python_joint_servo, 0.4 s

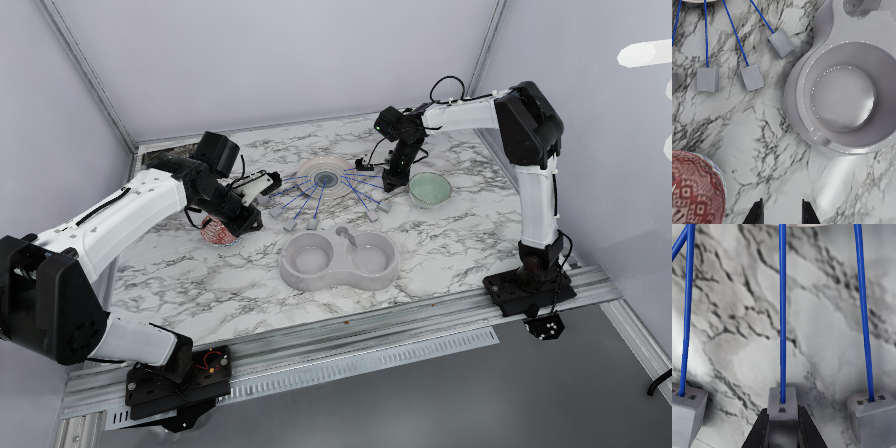R joints 29 119 84 -46 -7 -33, 364 -181 28, 9 17 -98, 89 -46 0, 15. L joints -34 78 62 -52 13 27, 232 193 156, 19 -39 -90, -90 -43 0, 22. Camera -263 151 768, 58 -16 -80, -27 -96 0
right.servo_j([0.501, 2.082, 1.475, -0.804, -0.115, -0.583])
right.gripper.move(0.015)
left.servo_j([-0.598, 1.358, 1.086, -0.908, 0.228, 0.472])
left.gripper.move(0.022)

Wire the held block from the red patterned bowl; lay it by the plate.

right.servo_j([0.501, 2.077, 1.471, -0.805, -0.114, -0.582])
right.gripper.move(0.037)
